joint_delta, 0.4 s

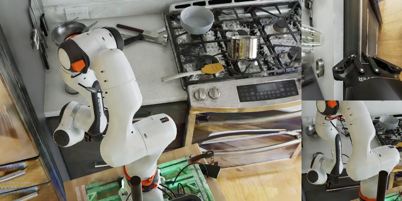R joints 10 42 17 -138 -117 125 63, 426 110 -81, 59 -41 -70, -73 11 -68, 26. Camera -626 161 1381, 59 -19 -78, -30 -95 0

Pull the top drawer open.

R498500504500500500500499
